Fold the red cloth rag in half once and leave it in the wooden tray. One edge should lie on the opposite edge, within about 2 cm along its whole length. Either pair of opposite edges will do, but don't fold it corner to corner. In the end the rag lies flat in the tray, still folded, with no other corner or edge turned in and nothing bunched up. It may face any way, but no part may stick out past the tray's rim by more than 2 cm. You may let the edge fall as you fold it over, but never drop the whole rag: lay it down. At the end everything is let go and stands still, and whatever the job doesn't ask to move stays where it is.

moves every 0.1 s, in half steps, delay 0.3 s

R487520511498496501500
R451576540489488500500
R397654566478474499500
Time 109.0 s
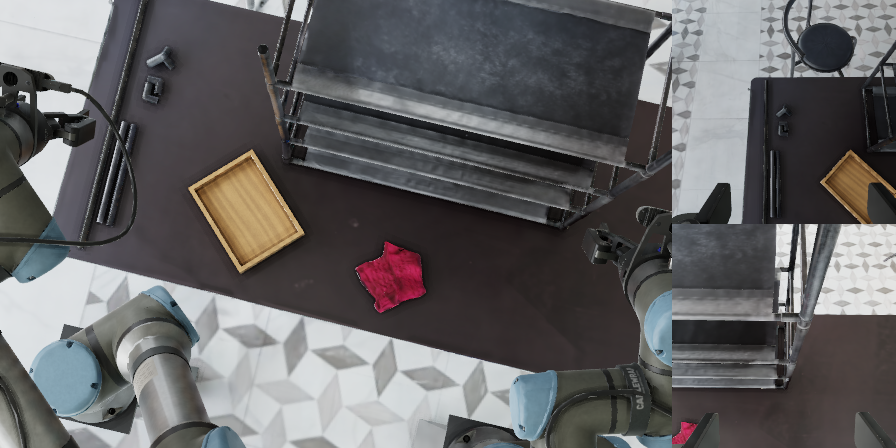C581 R604845301512587548597499477087 L402847347511587547597500477088

R347724572468464495500
R317770543465456492500
R378682516476470492500
R382684482477470489500
R387692455476466488500
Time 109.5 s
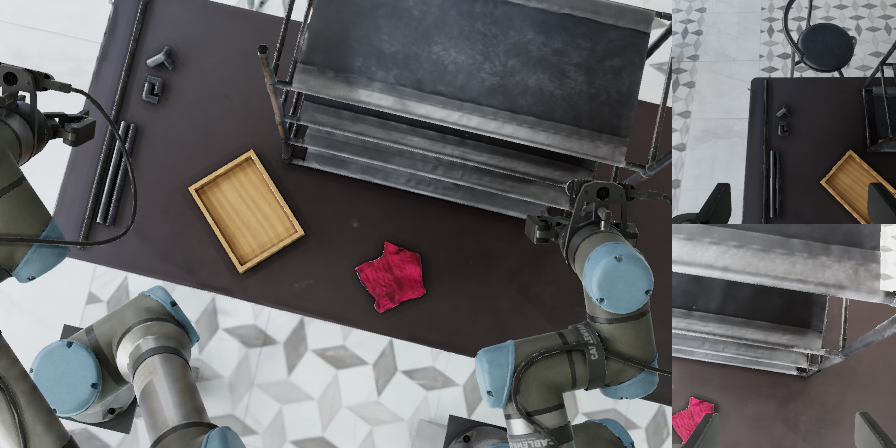C581 R584874311506593537600496494087 L402847347511587547597500477088

R400672456479470489500
R432638444483474489500
R451616443485478489500
R455618438484478487500
R483550472493490494500
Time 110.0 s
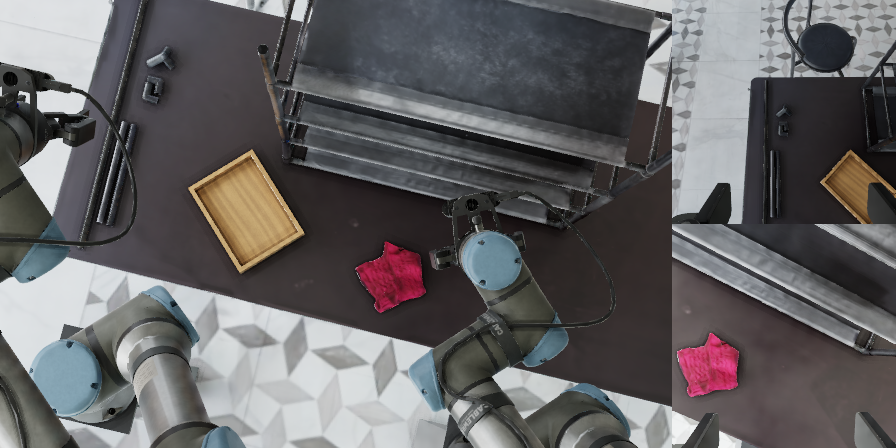C581 R558916306507598521597489520087 L402847347511587547597500477088

R497512493
hold
hold
hold
hold
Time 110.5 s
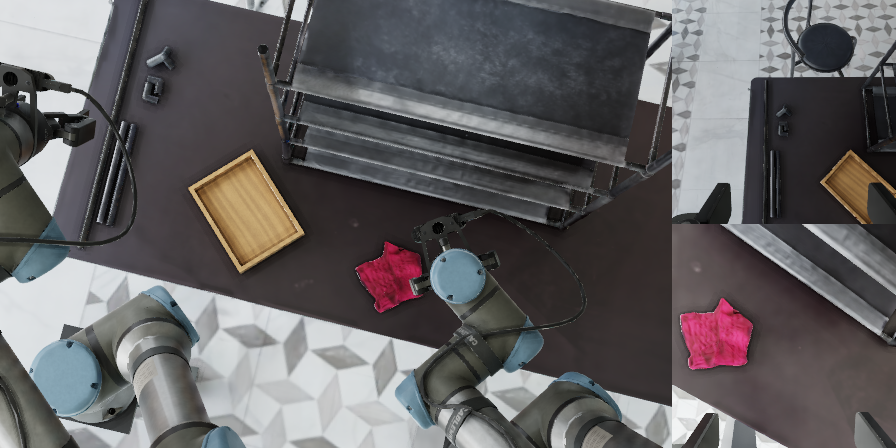C581 R552932298511598515594485531087 L402847347511587547597500477088

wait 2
R494504502
R481518507
R464538513497498499500
R446560516496496500500
R432580517495494498500
R423596516495494498500
R422612508495492498500
R423620501493492498500
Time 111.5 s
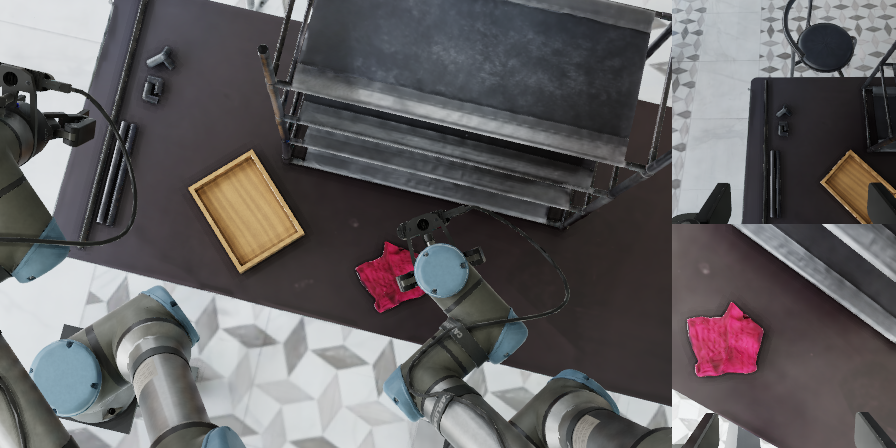C581 R545940300511598514593485533087 L402847347511587547597500477088

R429626488493492498500
R439626480492494496500
R450622474495494498500
R462610472495494498500
R473594474497494497500
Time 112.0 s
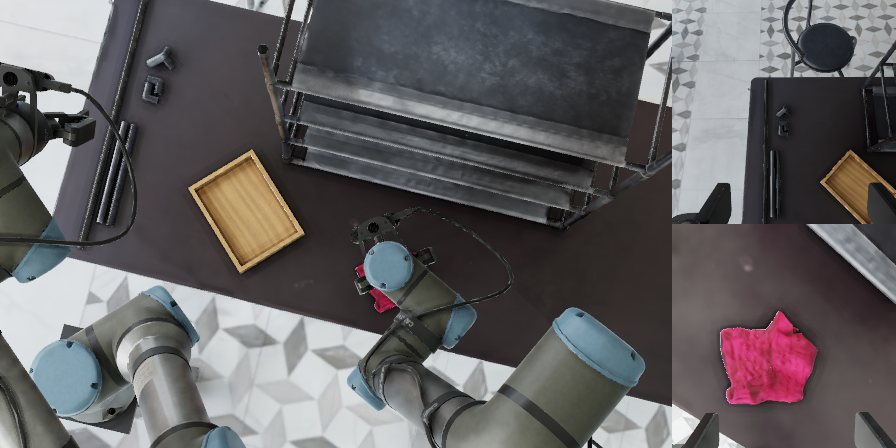C581 R528965300512599509591486539087 L402847347511587547597500477088

R485570476
R490544485
R495520493
R499506498
hold
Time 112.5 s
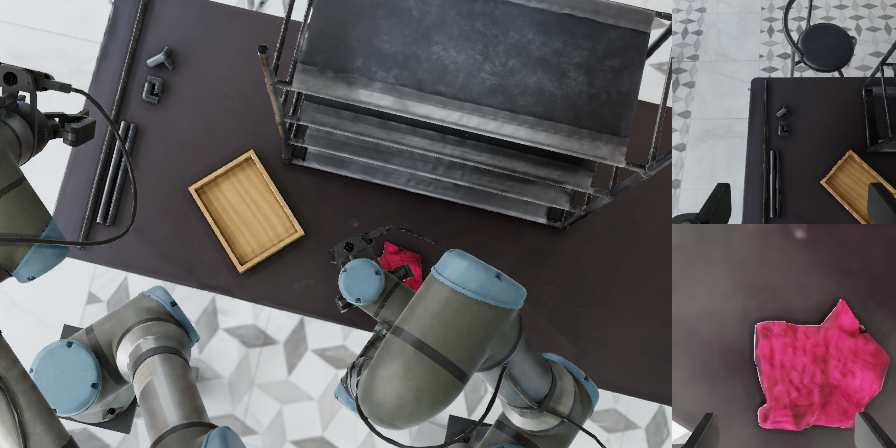C581 R521987295513599507589485543087 L402847347511587547597500477088

hold
hold
R493506503499500496460
R487512505500500496460
R485510506502500495460
R489510504502500495460
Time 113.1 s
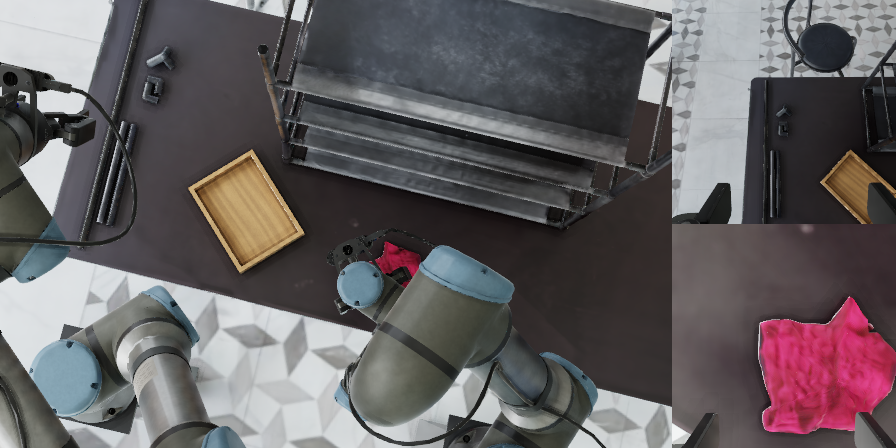C581 R521989294514599507589485543087 L402847347511587547597500477088

R488510507502500495470
R489514506502498495480
R491514505504498494494
R493512503502500495500
R491512503502500495500
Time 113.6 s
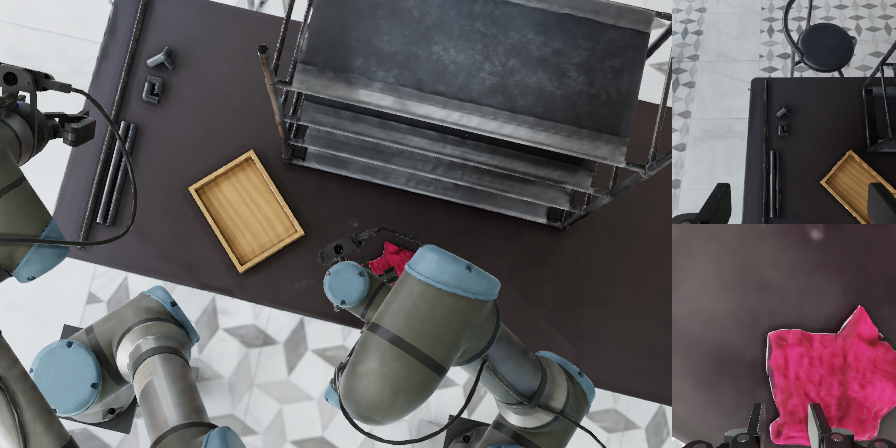C581 R518991295517598508588481543029 L402847347511587547597500477088

R494512502
R497512503503500497500
R499510503
R496510501501500497500
R496508501
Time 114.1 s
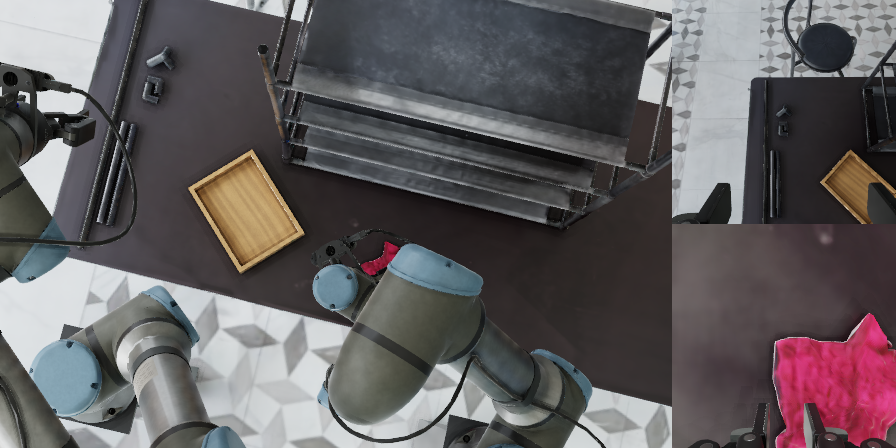C581 R517994296521597510587477543025 L402847347511587547597500477088

R498508501501500497500
R500508500
R498506501
R498506501
R498506501
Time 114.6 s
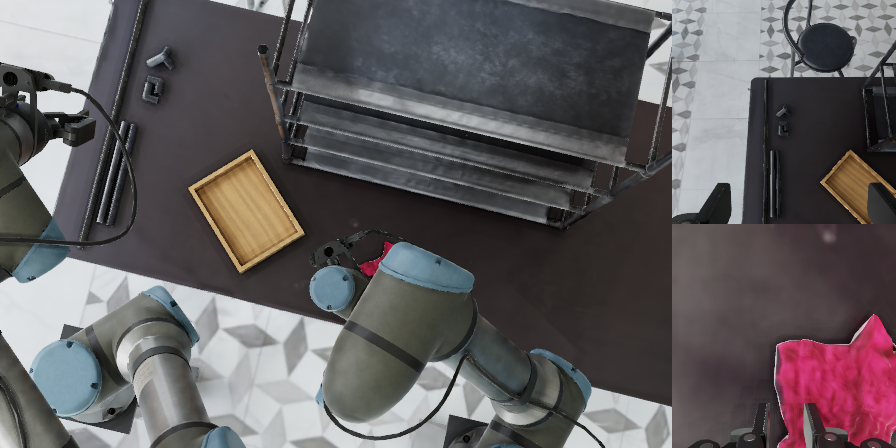C581 R517996296523597511587475543025 L402847347511587547597500477088

R498506501
R498506501
R499506503
R498506501
R498506501
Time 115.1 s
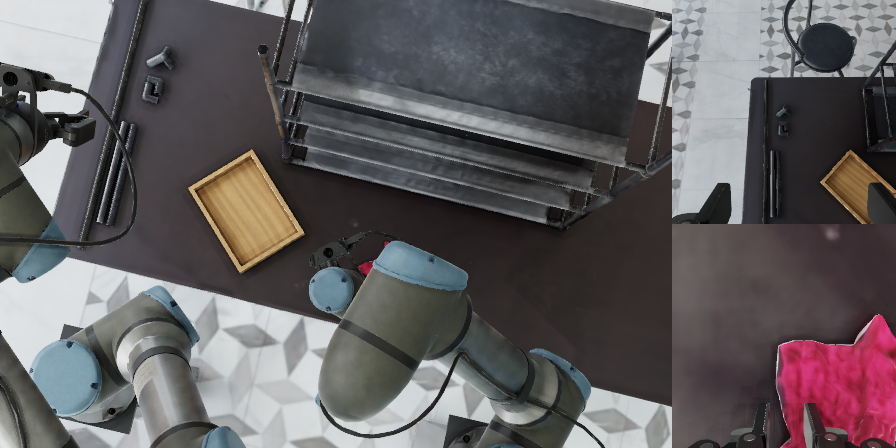C581 R517997296523597511587475543025 L402847347511587547597500477088

R498506501
R499506503
R499506503
R498504501
hold
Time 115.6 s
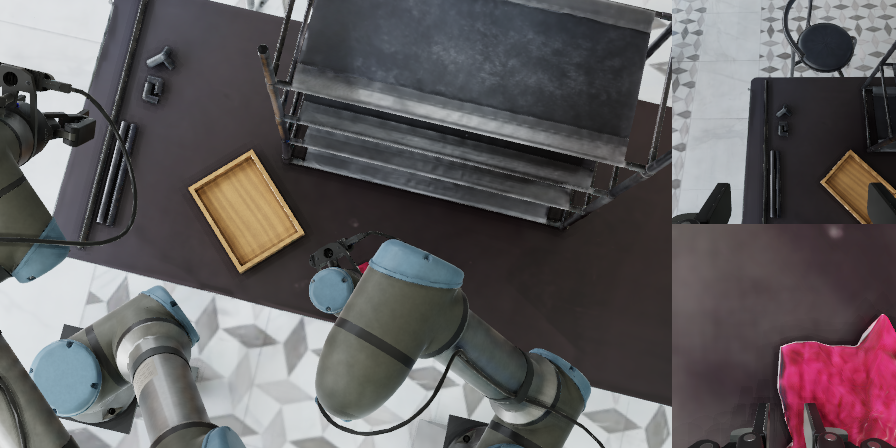C581 R517998296523597511587475543025 L402847347511587547597500477088

hold
hold
hold
R500500500500500500474
R500500500500500500474
R500500500499500498475
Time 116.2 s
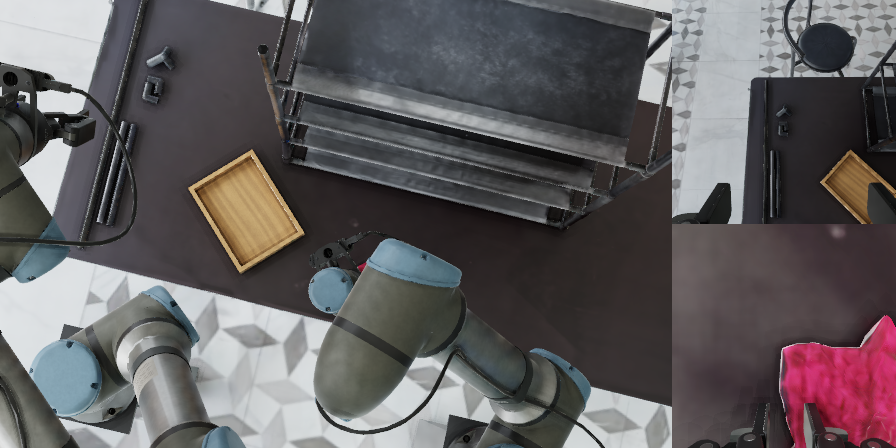C581 R517999296523597511587475543025 L402847347511587547597500477088

R500500500499500498490
R500500500500500500491
R500500500501500502491
R500500500500500500491
hold
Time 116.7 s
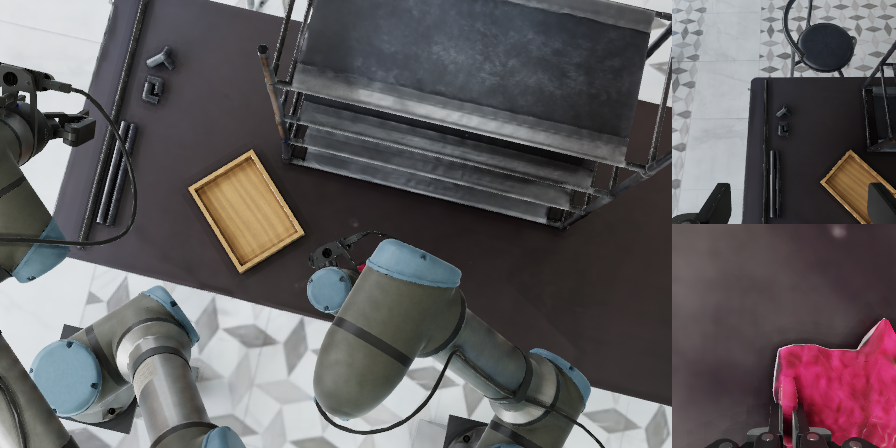C581 R516999296523597511587474543009 L402847347511587547597500477088

hold
hold
hold
hold
hold
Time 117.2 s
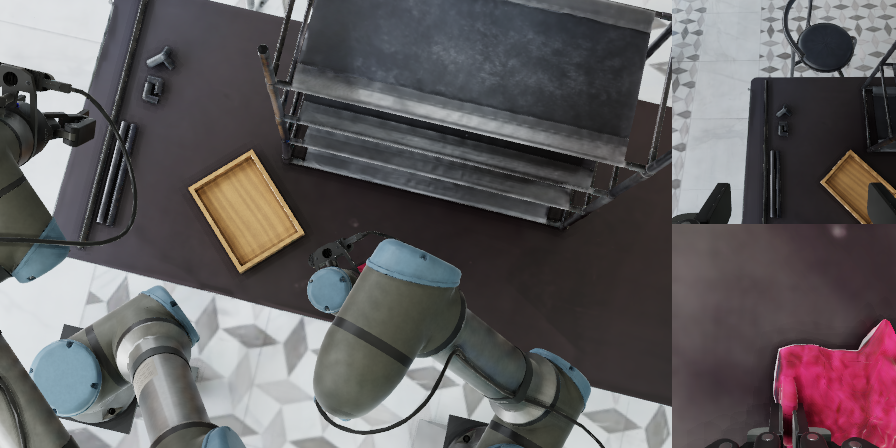C581 R517999296523597511587474543009 L402847347511587547597500477088

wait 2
R503488501
R505478502
R508470504
R510470503
R510470503
R510470503
R510472505501498502491
R512472504499498503491
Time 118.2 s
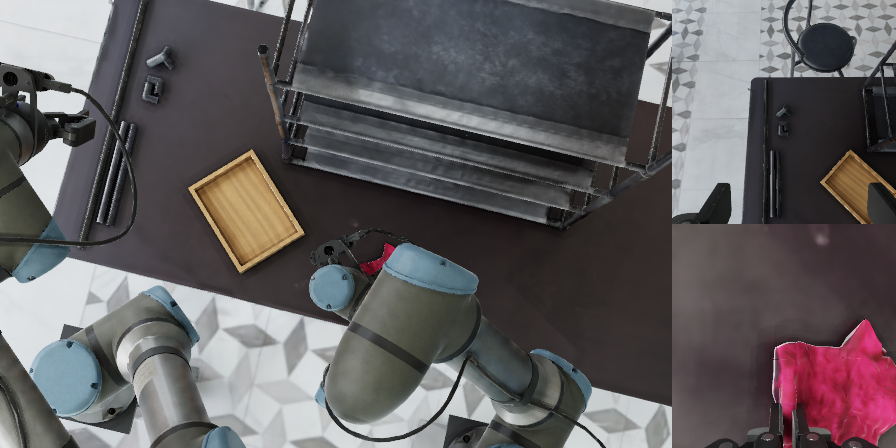C581 R518994297523597511587474543008 L402847347511587547597500477088

R514472503498500505491
R512472504496500506491
R515474505498500505491
R515474505498500505491
R517474504498500505491
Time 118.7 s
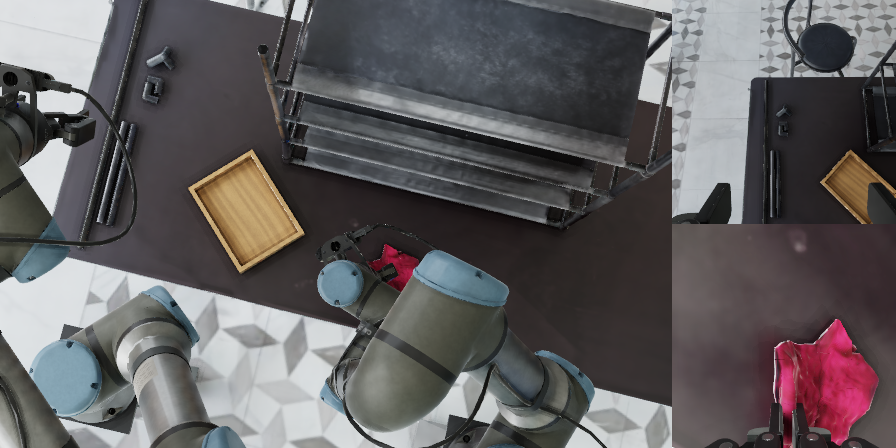C581 R520987297521597510587477543008 L402847347511587547597500477088

R515474505496500506491
R515474505496500506491
R515474505498500505491
R515474505498500505491
R515474505498500505491
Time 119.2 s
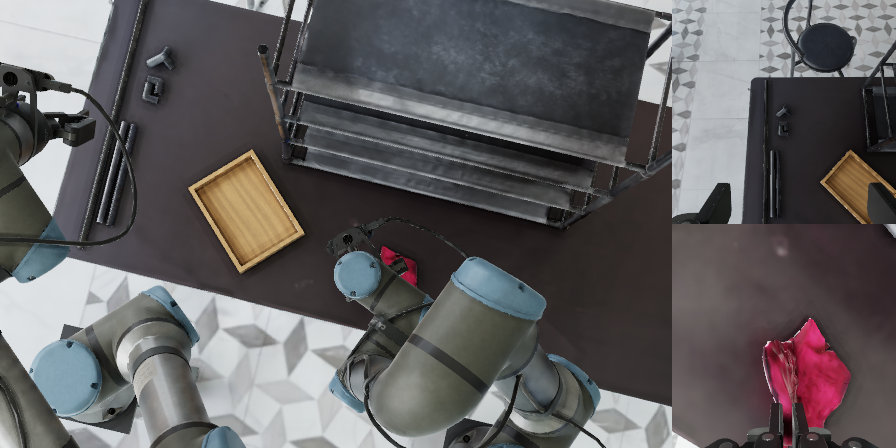C581 R523981299517598508588481544008 L402847347511587547597500477088

R514472503
R512472504497500503491
R512472504
R513474506498500505491
R510472505
